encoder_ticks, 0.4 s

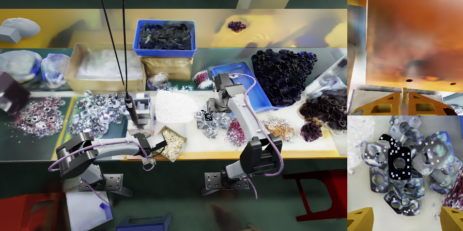R joints 10 87 77 -66 3 9, 313 -261 166, 25 0 -97, 1 -100 0, 53. L joints -64 94 49 -43 -30 97, 190 109 34, 47 18 -87, -34 94 1, 3. Camera -123 -38 952, 46 -1 -89, -1 -100 1
2164,3042,2929,1297,2078,2156,53,1317,3116,2607,1564,1708,3150,3

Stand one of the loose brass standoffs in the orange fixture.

2164,3042,2929,1297,2078,2156,53,1320,3106,2599,1569,1700,3151,0
